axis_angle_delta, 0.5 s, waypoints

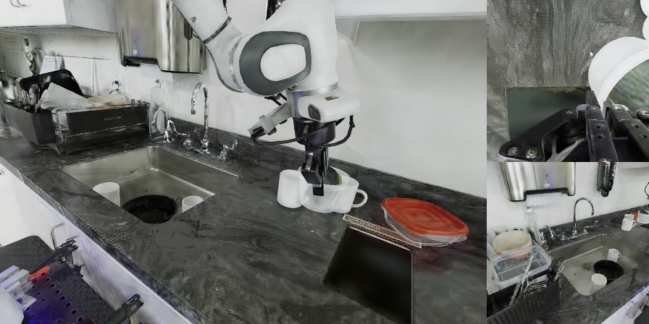R 497 -359 134, 20 -19 -96, 98 9 19, 5. Camera 16 -456 360, 80 48 -37, 54 -84 8

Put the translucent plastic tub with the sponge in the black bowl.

position: -9.2 12.3 2.3; rotation: 0.02 0.03 1.00 27.9; gripper: 0.0
